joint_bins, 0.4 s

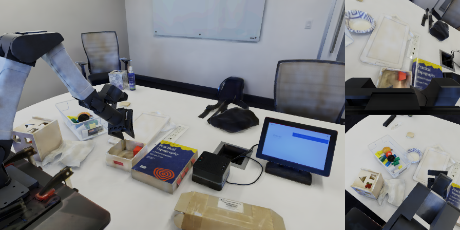R joints -7 120 55 16 -2 -27, 440 -67 120, 67 -4 -74, 25 -93 28, 50. Camera -145 -630 615, 77 45 -44, 50 -86 0

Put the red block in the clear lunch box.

127 153 155 122 140 138 174
